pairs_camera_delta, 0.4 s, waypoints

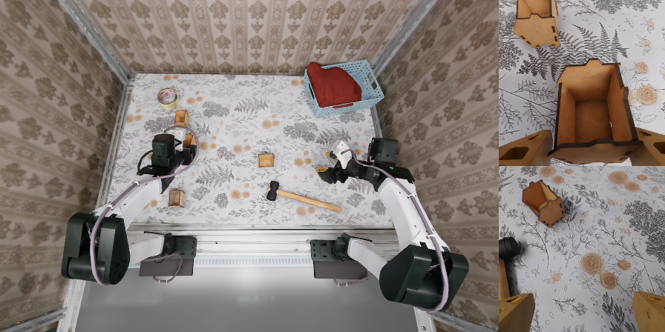R 260 -12 756, -62 -19 76, 59 -76 29, 65. L -244 -69 834, 8 -43 90, 100 3 -8, 50. Camera 850, 1 -33 -94

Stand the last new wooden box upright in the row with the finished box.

R: position x=+0 y=+0 z=+0 rotation rx=+0.3 ry=-0.5 rz=-0.2 | L: position x=-45 y=-12 z=+25 rotation rx=+21.6 ry=-4.9 rz=-4.1 grip=-10
